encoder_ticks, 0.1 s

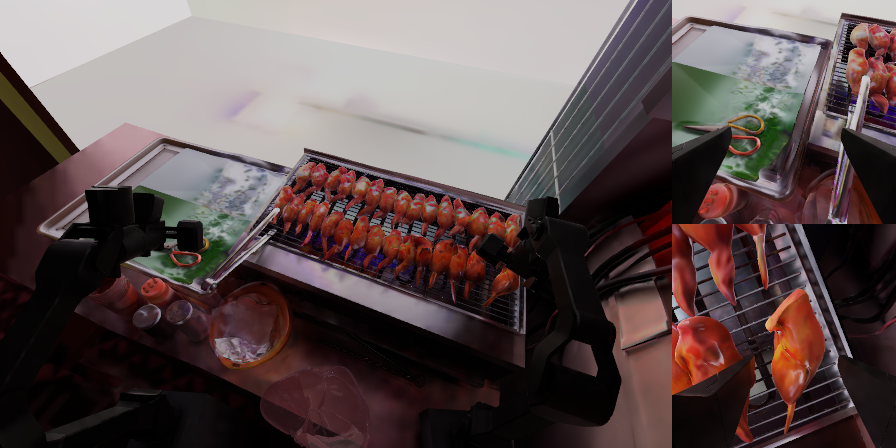R joints -17 96 86 -64 8 23, 341 -464 268, 22 -21 -95, -66 -75 1, 64. L joints -1 70 73 -44 0 1, 351 333 385, 77 -1 -64, -2 -100 -1, 86. Camera -46 -51 914, 63 3 -78, 6 -100 0
1853,3140,3030,1318,2135,2307,64,2041,2840,2880,1551,2047,2057,86

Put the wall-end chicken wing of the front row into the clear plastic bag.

1852,3138,2996,1347,2142,2329,63,2041,2840,2880,1551,2047,2057,86
